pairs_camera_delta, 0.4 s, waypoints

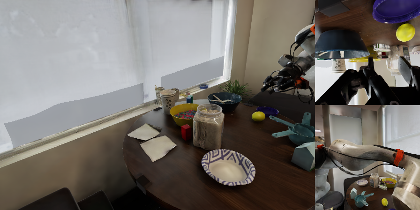R 549 -72 834, -79 61 0, 24 31 -92, 44. Camera 420, -9 -91 -39

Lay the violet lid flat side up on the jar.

position x=+46 y=+28 z=-10 rotation rx=-3.3 ry=-9.9 rz=+15.2 grip=+1
